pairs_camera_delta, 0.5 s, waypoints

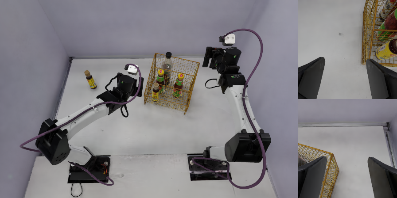R 317 -204 848, 2 -68 73, 100 1 -2, 68. L -82 -71 908, 21 -51 83, 97 21 -12, 67. Camera 950, 0 -51 -86

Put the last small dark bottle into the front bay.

R: position x=+0 y=+0 z=+0 grip=-1 | L: position x=-202 y=-33 z=+57 rotation rx=+8.0 ry=-6.9 rz=-12.6 grip=+1
